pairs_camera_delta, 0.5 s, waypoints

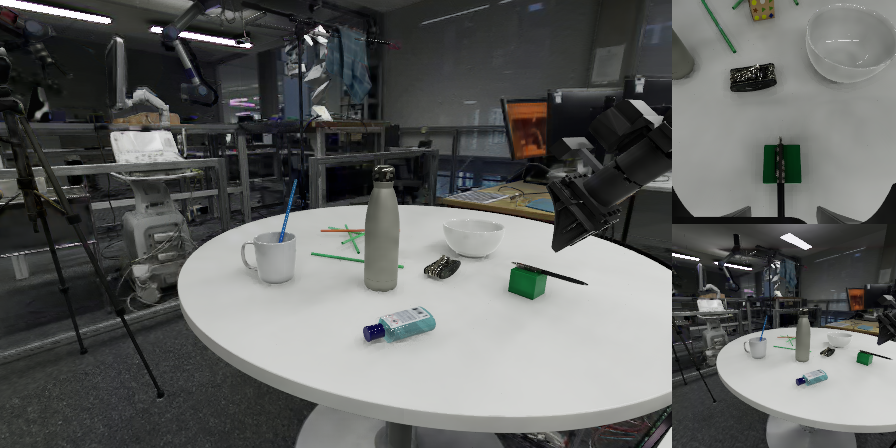R 417 35 623, -40 55 73, 81 -16 56, 57. Camera 315, -1 -97 -26

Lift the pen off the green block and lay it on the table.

position x=+2 y=+37 z=+6 rotation rx=-3.1 ry=-0.7 rz=-2.0 grip=+1
